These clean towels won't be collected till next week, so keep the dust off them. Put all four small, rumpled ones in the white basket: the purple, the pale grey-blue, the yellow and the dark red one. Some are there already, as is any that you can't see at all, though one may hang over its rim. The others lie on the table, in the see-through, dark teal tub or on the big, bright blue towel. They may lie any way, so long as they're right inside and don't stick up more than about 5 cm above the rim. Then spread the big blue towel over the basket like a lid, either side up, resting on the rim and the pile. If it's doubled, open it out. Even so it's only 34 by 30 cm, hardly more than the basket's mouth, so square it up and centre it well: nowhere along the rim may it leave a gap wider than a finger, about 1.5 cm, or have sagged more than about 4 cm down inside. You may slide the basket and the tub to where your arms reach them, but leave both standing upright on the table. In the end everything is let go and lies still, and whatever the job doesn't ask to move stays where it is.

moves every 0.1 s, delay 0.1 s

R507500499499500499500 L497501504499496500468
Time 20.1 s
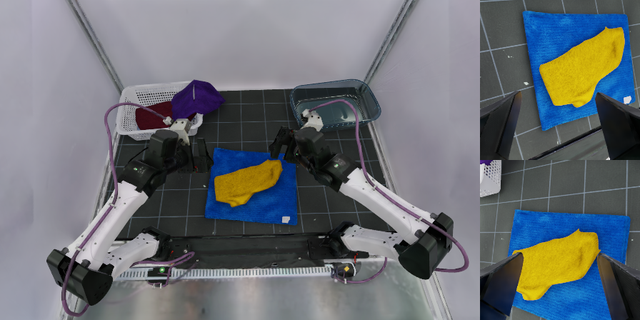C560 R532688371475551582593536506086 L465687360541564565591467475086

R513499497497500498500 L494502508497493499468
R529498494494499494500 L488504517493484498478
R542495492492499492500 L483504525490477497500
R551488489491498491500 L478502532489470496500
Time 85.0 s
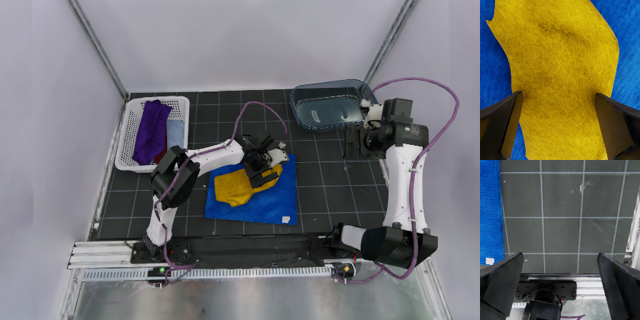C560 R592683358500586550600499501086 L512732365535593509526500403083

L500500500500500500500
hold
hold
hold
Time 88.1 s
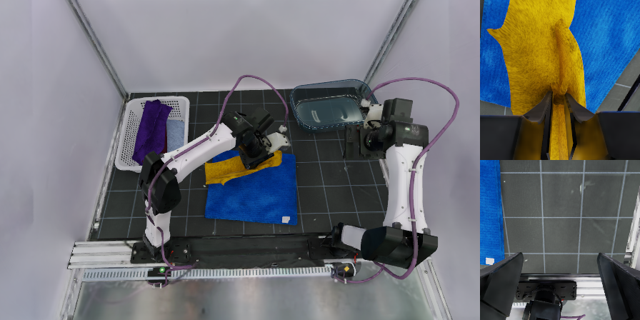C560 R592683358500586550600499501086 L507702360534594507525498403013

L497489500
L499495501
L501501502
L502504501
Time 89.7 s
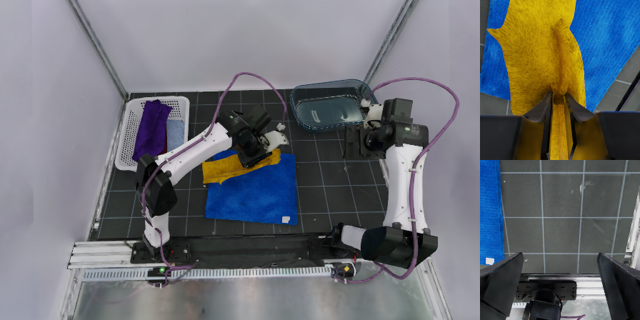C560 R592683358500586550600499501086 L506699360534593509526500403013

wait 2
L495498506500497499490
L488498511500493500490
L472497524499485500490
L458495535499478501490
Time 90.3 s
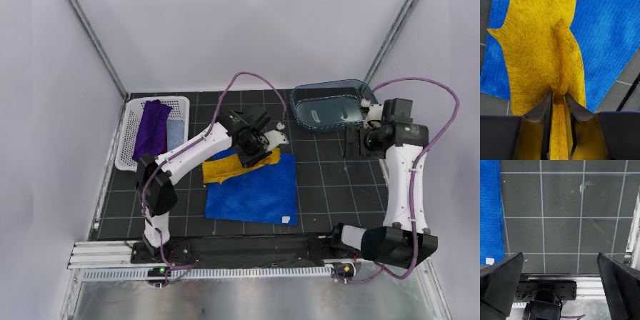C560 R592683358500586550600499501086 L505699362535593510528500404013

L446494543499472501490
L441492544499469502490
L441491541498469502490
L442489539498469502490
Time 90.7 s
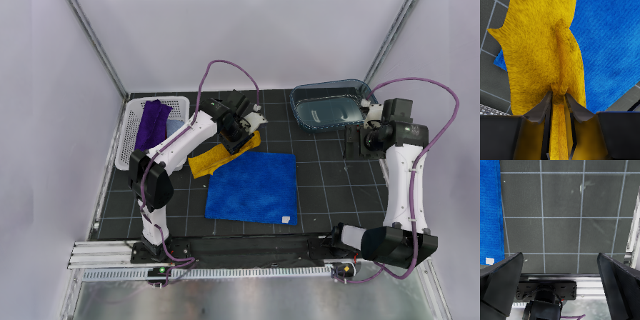C560 R592683358500586550600499501086 L489698379530593520557500418013

L441493538497469502490
L440500536495469503490
L439506533494469503490
L439508531494469503490
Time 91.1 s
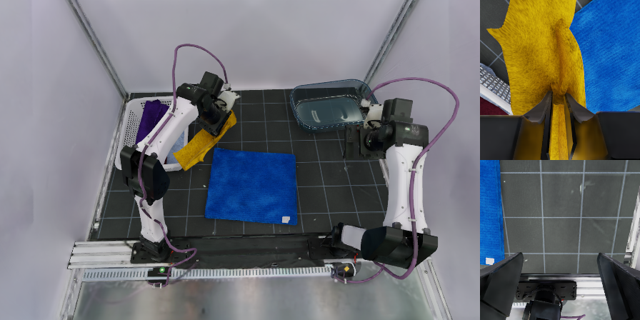C560 R592683358500586550600499501086 L474695392523593529577500437013

L439507529495469502490
L439506528496468502490
L439506528496468501490
L440506528496468501490
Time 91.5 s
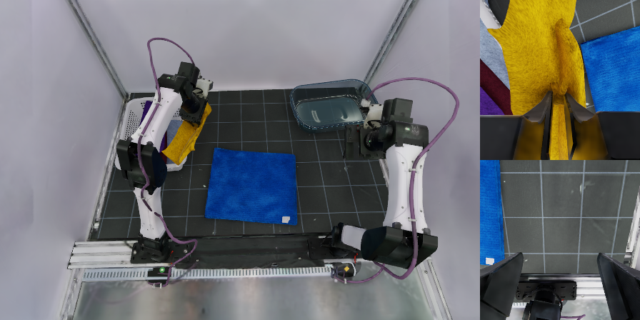C560 R592683358500586550600499501086 L453696407512593534595500468013

L443509527496469501490
L445512525495471501490
L457522516494478501490
L467530510494484501490
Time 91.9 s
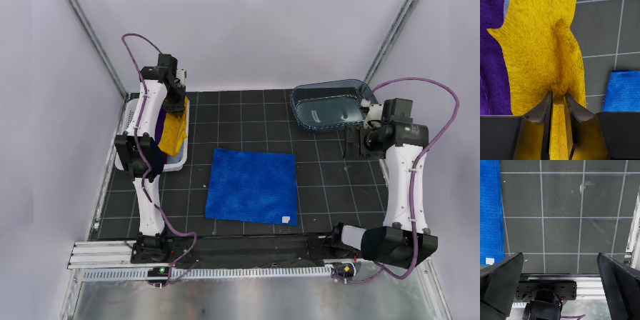C560 R592683358500586550600499501086 L438698418503593537600499493013

L479539501494491501490
L487543501496495501490
L493546500497498501490
L494539502
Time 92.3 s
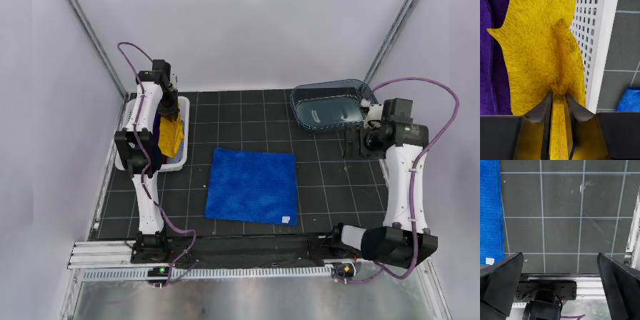C560 R592683358500586550600499501086 L432709420499595531600500503013

L496526503
L497518500
L498509498
L499502497
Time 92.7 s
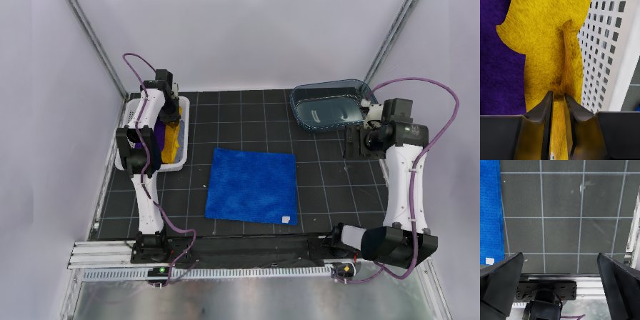C560 R592683358500586550600499501086 L430720421498595531600501505012

L500499496501500500526
L500498495501500500526
L500498495501500500524
L501497495
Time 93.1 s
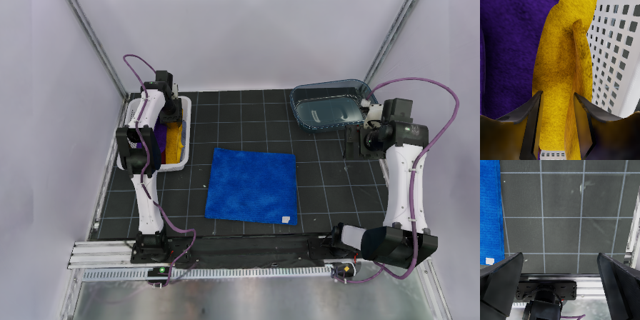C560 R592683358500586550600499501086 L429721422497595532600501505037

L501495494
L501494494
L501495495
L501488494
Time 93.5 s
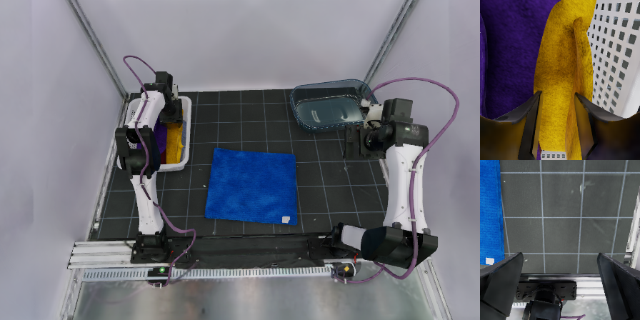C560 R592683358500586550600499501086 L429720421497594533600501505037

L501482494
L503465489501501499500
L504449488504502500500
L517445488506508499492
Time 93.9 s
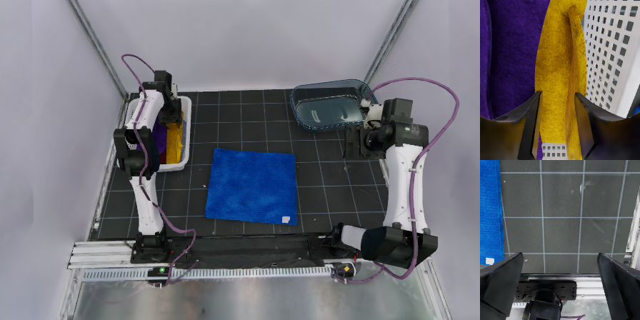C560 R592683358500586550600499501086 L429717419498595532600501505037

L529448488507515499492
L546469487505525499494
L557489485503532500500
L562504484501536500500
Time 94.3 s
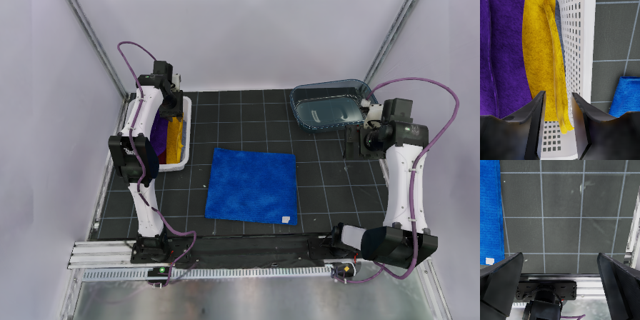C560 R592683358500586550600499501086 L440700414505592540599499488030

L562512485500537500500
L561510491503538500500
L561506493505538499500
L561505492505539499500
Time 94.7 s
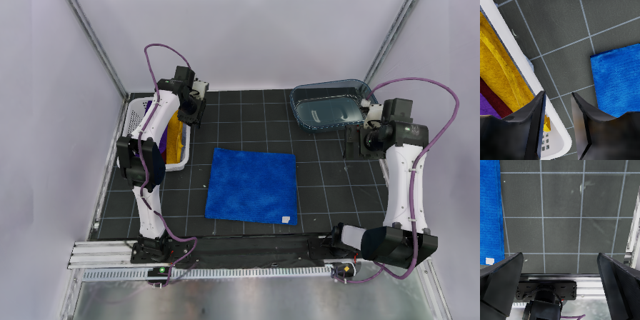C560 R592683358500586550600499501086 L457704408517592534591498459030

L561504491505539498500
L558507490505539497500
L555512490504539497500
L552518490503539497500
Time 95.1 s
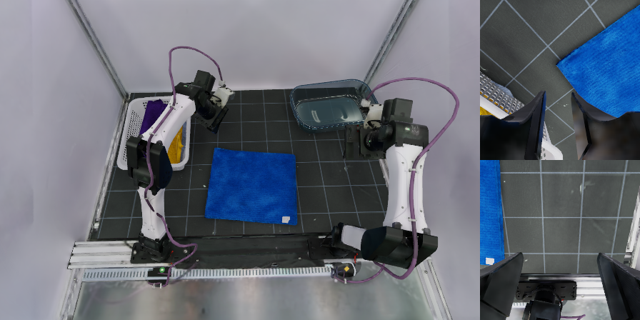C560 R592683358500586550600499501086 L476704403533590528567499426030

L550525488502539497500
L549531488501539497500
L550537487500540497500
L550540486499540497500
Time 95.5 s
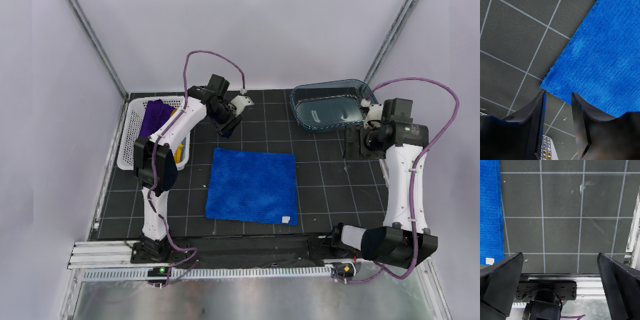C560 R592683358500586550600499501086 L489706397544588518538500407030

L550538485499540497500
L549535489500538496500
L547532493500535496500
L540537501499526497500
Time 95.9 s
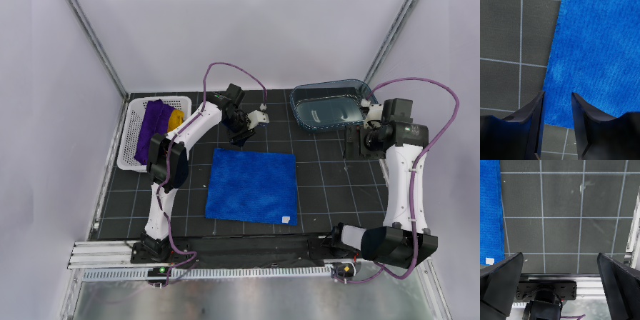C560 R592683358500586550600499501086 L502714394549587502504500400030

L533544507498518498500
L523544508496511500500
L517539508496507500500
L512526506497505499500
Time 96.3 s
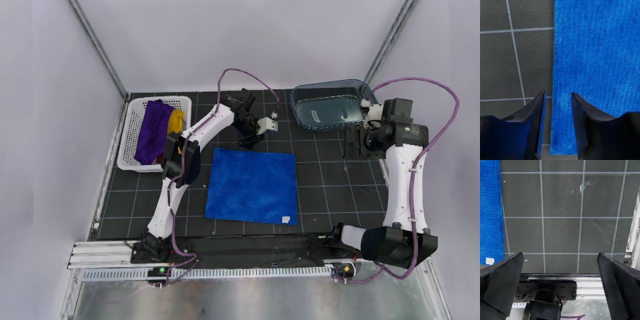C560 R592683358500586550600499501086 L509724396549587496492500400030

L509516501498505499500
L508512499498504498500
L508511499498504498500
L508511499498504498500
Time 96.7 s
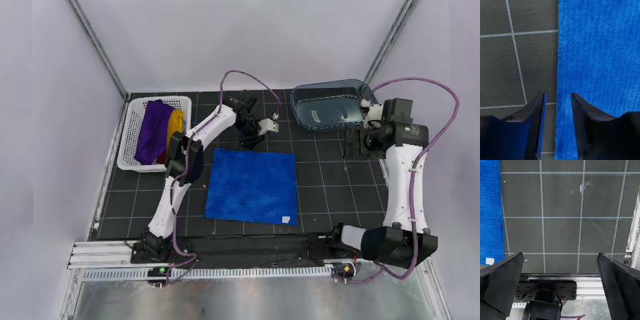C560 R592683358500586550600499501086 L510725397549587496492500400030

L508511499498504499500
L507511499498503499500
L504511498497502500500
L501508496
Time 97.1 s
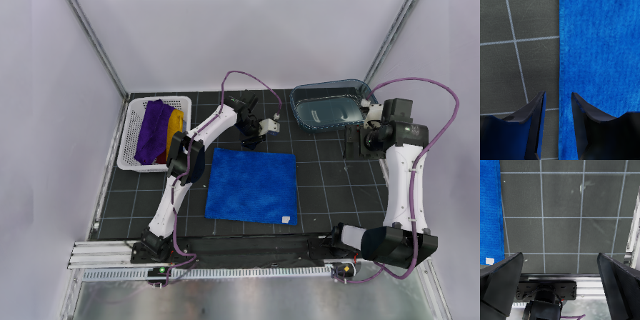C560 R592683358500586550600499501086 L511727397550586494489500401030

L500502498
L499498499
L499497499
hold
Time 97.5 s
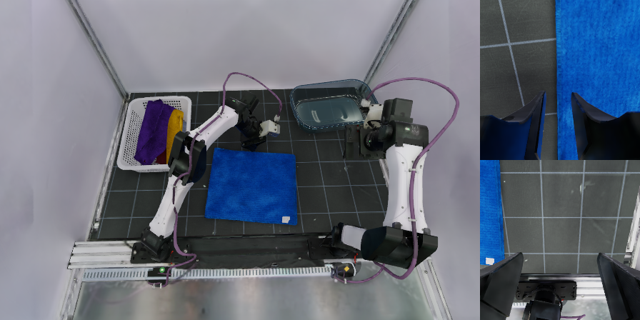C560 R592683358500586550600499501086 L512728397550586493488498401030

L498500499
hold
hold
hold
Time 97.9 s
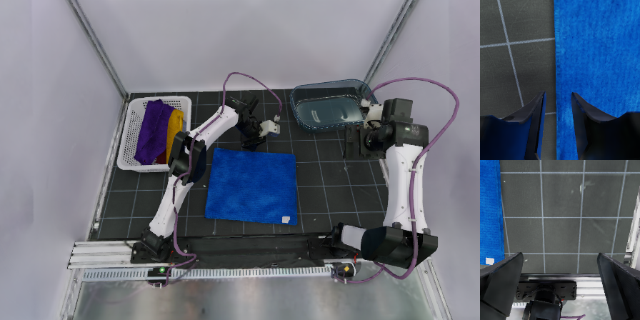C560 R592683358500586550600499501086 L512728397550586492488498401030

hold
L499503500
L498506500
L498507500
L497510500
L497511501
L497510502
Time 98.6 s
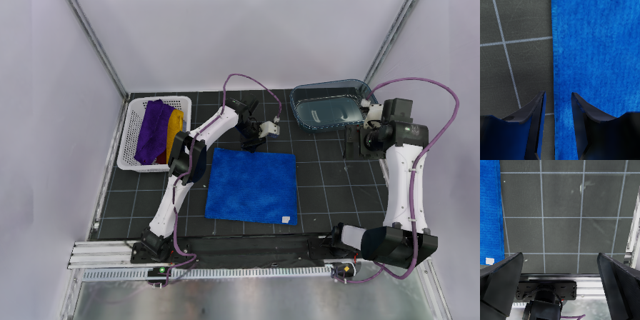C560 R592683358500586550600499501086 L511730396549587491488496401030

L497509503
L497508504503500499500
L497507504503500499500
L497505505504500499500
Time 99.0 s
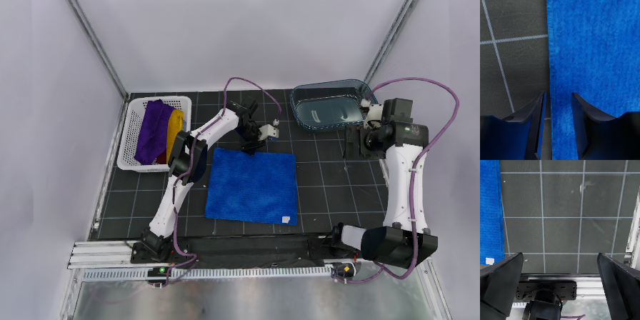C560 R592683358500586550600499501086 L510734395548587490488495401030

L496503506504499499500
L496502506504499499500
L497502507504499499500
L497502507504499499500
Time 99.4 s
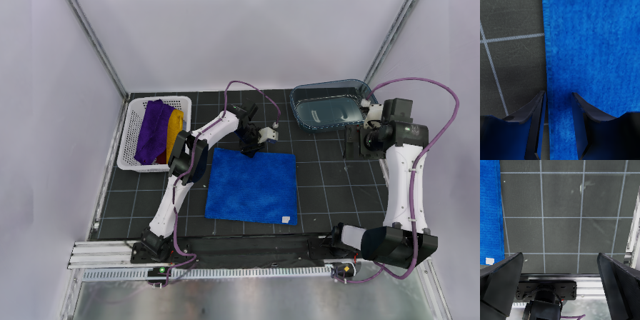C560 R592683358500586550600499501086 L510737394548587489488495401030

L497503507504499499500
L500500500500500500500
hold
hold
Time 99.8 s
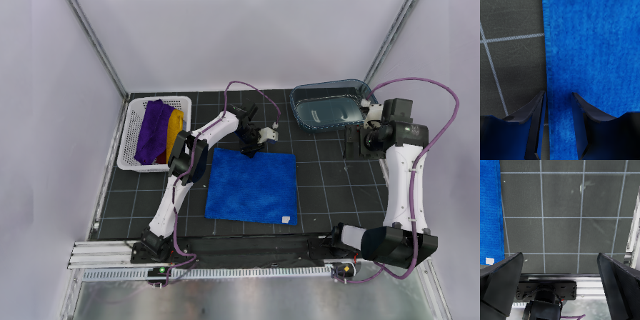C560 R592683358500586550600499501086 L510737394549587490488495401030

hold
L500500500500500500470
L500500500500500500470
L500502501501500500480
L499503500500500501492
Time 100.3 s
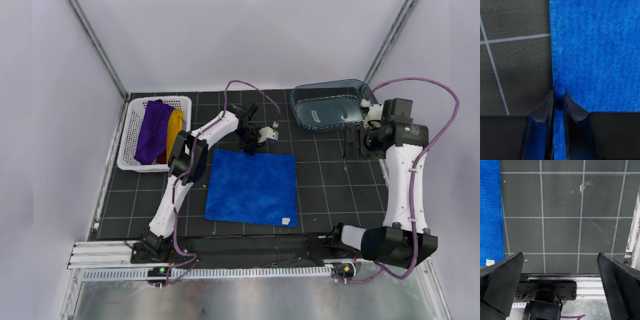C560 R592683358500586550600499501086 L510736394549587490488495401009

L499503500500500501492
L499502500500500501492
L497496504500495501492
L495489508500491501492
L492478513500483501492
L488467519501476500492
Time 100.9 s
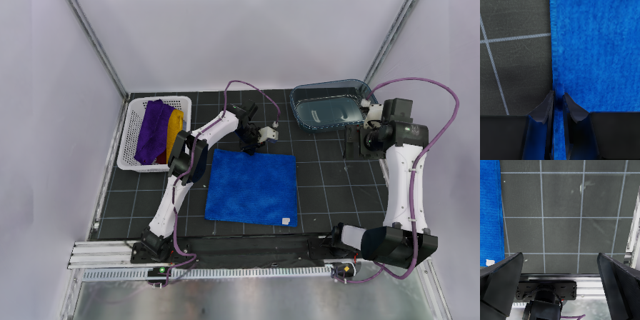C560 R592683358500586550600499501086 L510736394549587490489494401009

L483462523502471500492
L480457526504468499492
L477454529506467498492
L475456528506466498492
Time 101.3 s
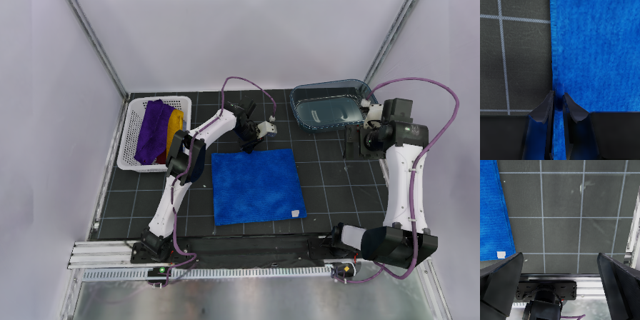C560 R592683358500586550600499501086 L506732397547588499513491401009

L476461527505466498492
L476465526505466499492
L476467525505466499492
L475466525506466499492
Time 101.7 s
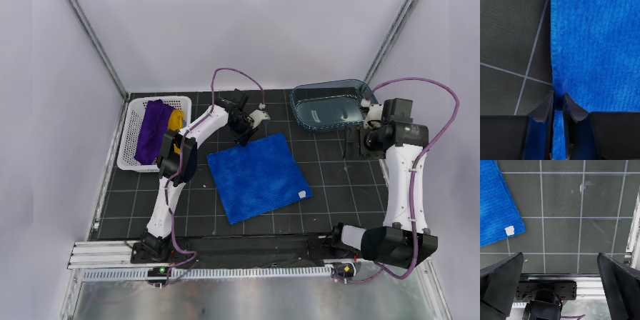C560 R592683358500586550600499501086 L501726401545589510536492407009

L481469521506474498492
L487471518507481498492
L492475515507488497492
L494478512507491498492
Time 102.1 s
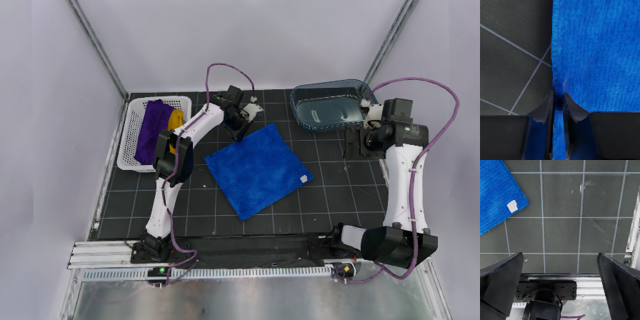C560 R592683358500586550600499501086 L497724404540590518554493416009

L494478512507493497492
L495478512507494497492
L496479511507495497492
L497483510505496498492
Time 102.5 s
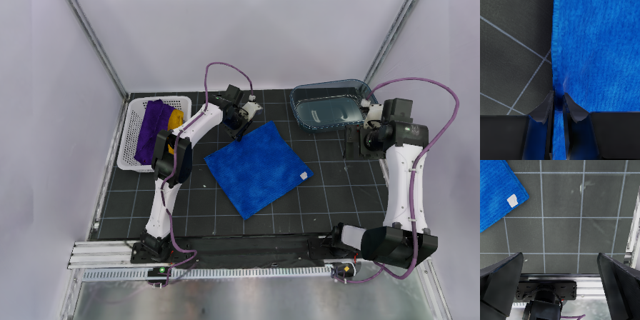C560 R592683358500586550600499501086 L497720406541588523558495418009

L498493506503498499492
L500502501
L501506499
L501506498
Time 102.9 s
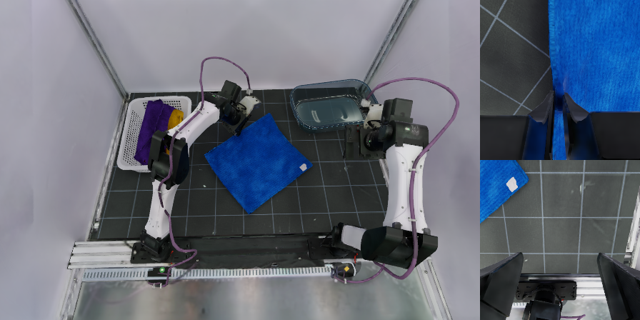C560 R592683358500586550600499501086 L496717408541587527560497420009

L501506498
L500506498
L500506498
L500506499
L500505499
L500505499
L500505499
L500504499
L500504499
L500504499
L500504499
L500504499
L500504499
L500502499
hold
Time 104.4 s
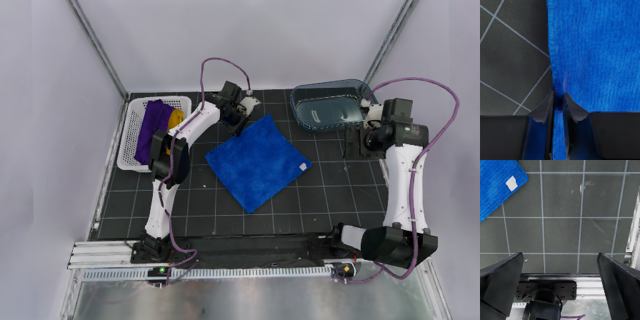C560 R592683358500586550600499501086 L496718408541587527560497420009

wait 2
L498499500500497500492
L495498502500494500492
L489497504500487501492
L483495507501480501492
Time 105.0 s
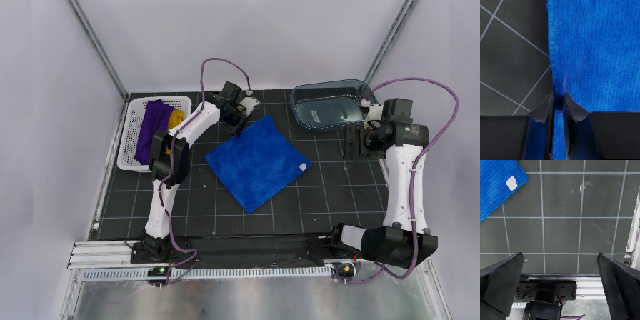C560 R592683358500586550600499501086 L496719408541587527560496420009

L477493510502473501492
L474487513503469501492
L474478516506467500492
L476470518508467499492
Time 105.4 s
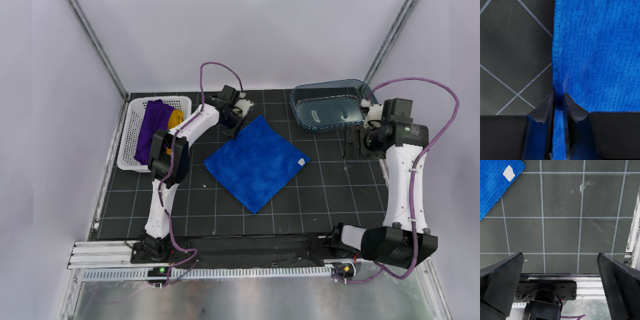C560 R592683358500586550600499501086 L489724408529591530577497436009

L483469515508474498492
L485468514509474498492
L485469512509473498492
L488469511508477499492
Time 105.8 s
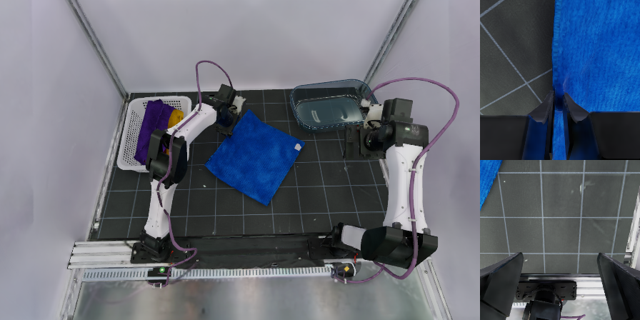C560 R592683358500586550600499501086 L486723410522591535587498451009

L488469510508475499492
L488468509508474499492
L489468508508477498492
L488466508508475498492
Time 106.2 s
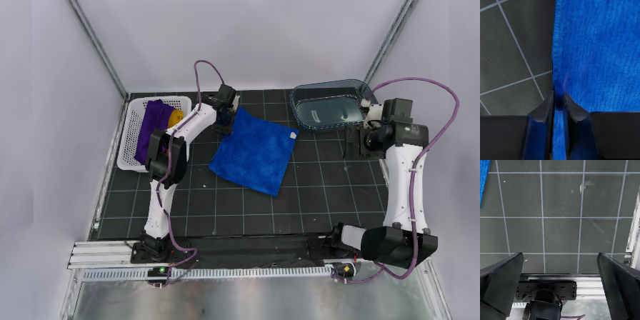C560 R592683358500586550600499501086 L483722411512591540596500471009

L488465508508474499492
L490465508508477499492
L491464509509480499492
L493468507508482499492
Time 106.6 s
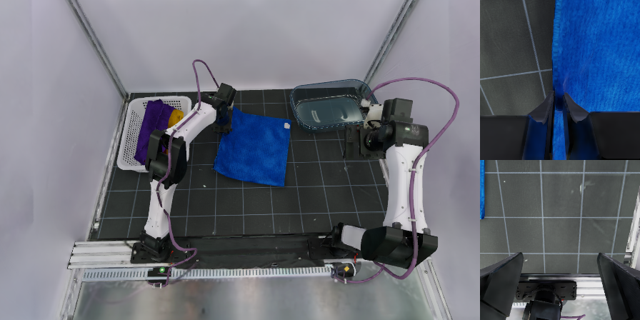C560 R592683358500586550600499501086 L481721412505591541599501486009

L494471506508486499492
L496471506508490499492
L498472506508493500492
L498472506508494500492
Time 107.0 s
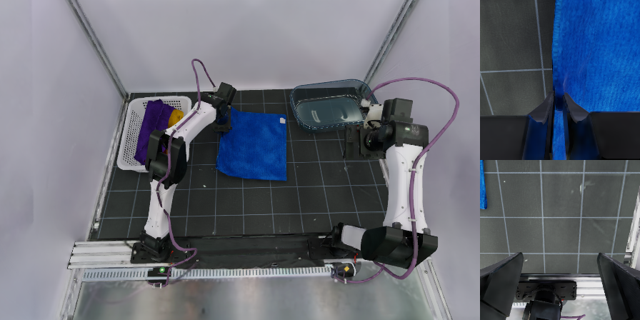C560 R592683358500586550600499501086 L480720412501591542600501495009

L498472506508495500492
L499472506508495499492
L500473506507496499492
L501475504506497499492
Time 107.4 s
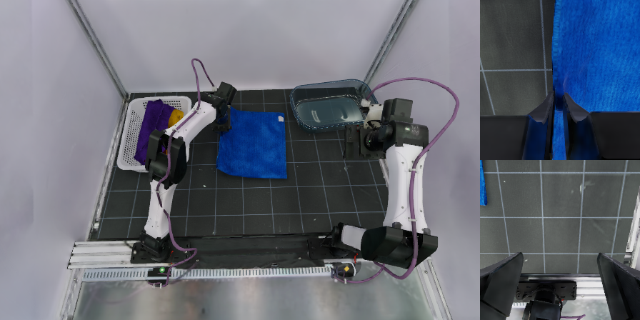C560 R592683358500586550600499501086 L479718413499589545600502498009

L501483503504498499492
L500494500
L499504498
L499509498
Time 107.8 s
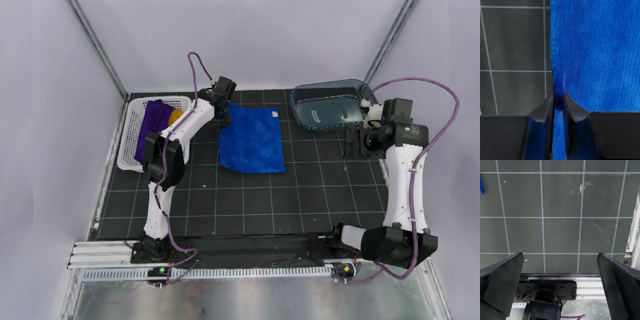C560 R592683358500586550600499501086 L479711414499587550600500501009

L500508499
L500508499
L500508499
L500508499
L500507499
L500507499
L500507499
L500507499
L500507499
L500506499
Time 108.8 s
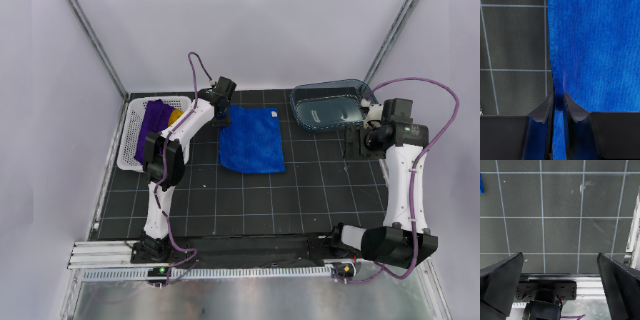C560 R592683358500586550600499501086 L479712414499587549600501501009

L500505499
L500503499
hold
hold
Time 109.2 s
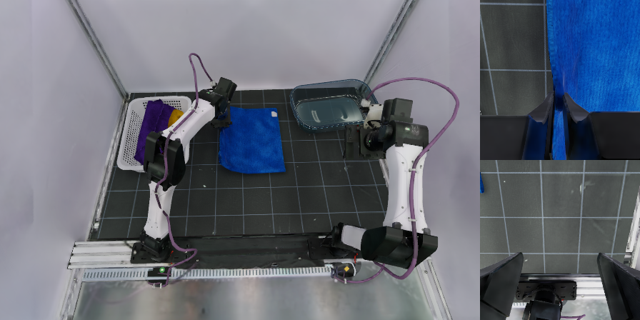C560 R592683358500586550600499501086 L479713414499588548600501501009

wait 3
L494496500
L489491499
L477478498
L467465497
L458451497502501500492
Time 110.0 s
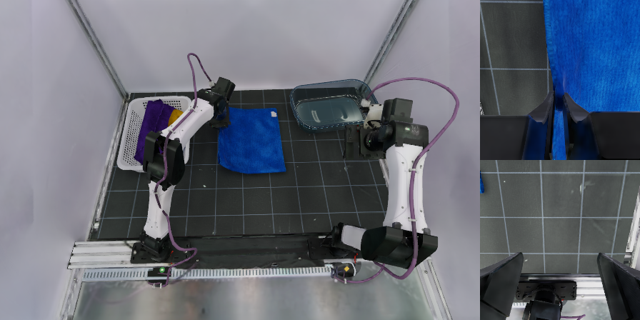C560 R592683358500586550600499501086 L475714413498589545600502501009

L455436496504502499492
L470436498507502499492
L470434497508503498492
L467438496507502499492
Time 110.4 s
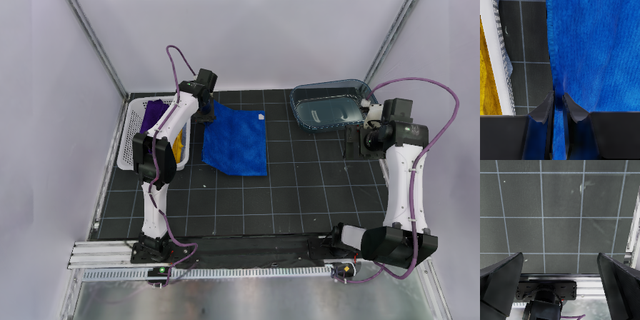C560 R592683358500586550600499501086 L463703414497589545600502502009

L461447494505503499492
L455450495505502499492
L458456495506502499492
L461457495506502499492
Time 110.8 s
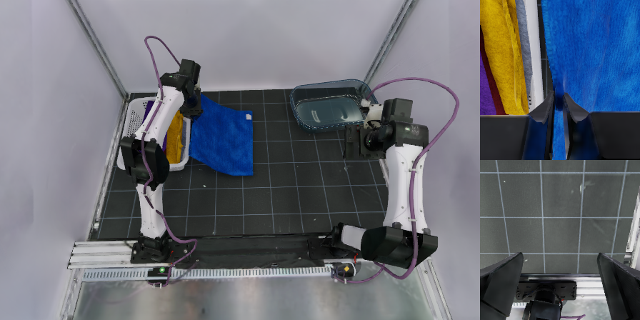C560 R592683358500586550600499501086 L452696414498590544600502502009

L463458495507503499492
L466460496507503499492
L464462496507504499492
L460463496507503500491
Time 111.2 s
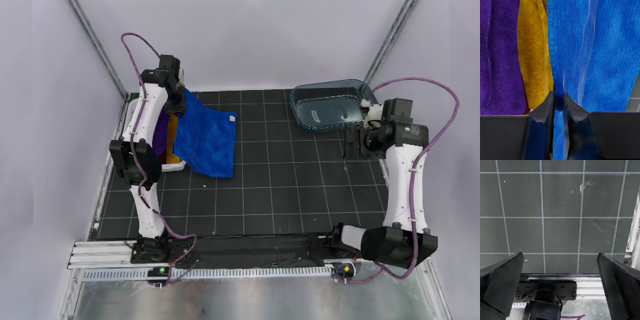C560 R592683358500586550600499501086 L440692413498590543600501502009

L462465497508503500492
L461467497508503500492
L460469497508503500492
L463469497508503500492
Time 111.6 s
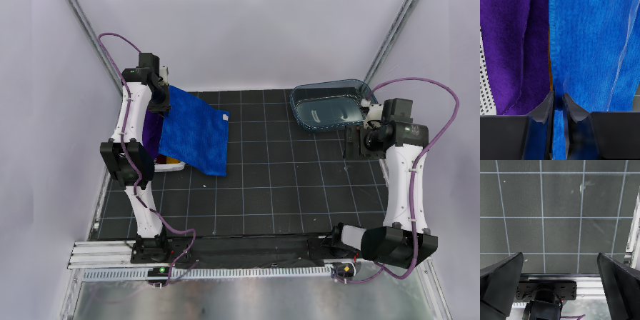C560 R592683358500586550600499501086 L427691413499591542600500502009

L460470498508503501491
L460471498508504501492
L463474499508504501492
L460478499507503502492
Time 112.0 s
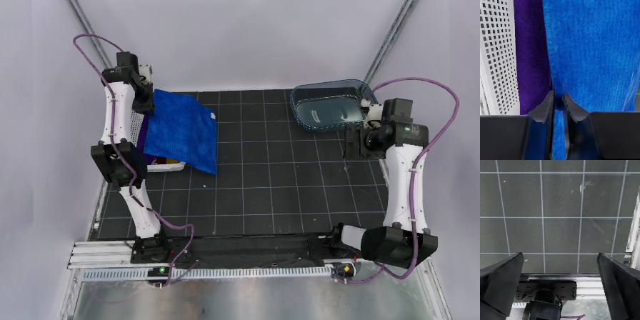C560 R592683358500586550600499501086 L414688412500590544600499503009

L458483500506503502492
L462484501505503502492
L462496503504503501492
L464509503503504501492
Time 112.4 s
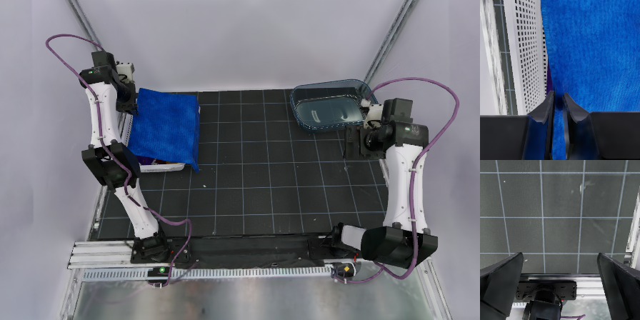C560 R592683358500586550600499501086 L401685412499588547600500503009

L472513503502504500492
L472521504503503501492
L473526506503503502492
L476528508504503501492
